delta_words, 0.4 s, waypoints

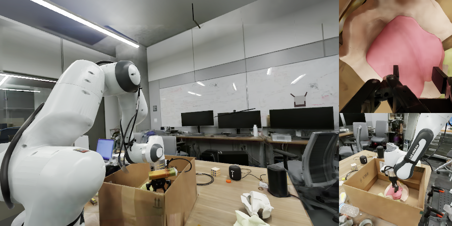R -82 449 768, 3 100 -7, -96 1 -30, 50. Camera 538, 0 -3 100, 100 6 0

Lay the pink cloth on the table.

R right 3 down 10 away 8 tipaway 1 close 40
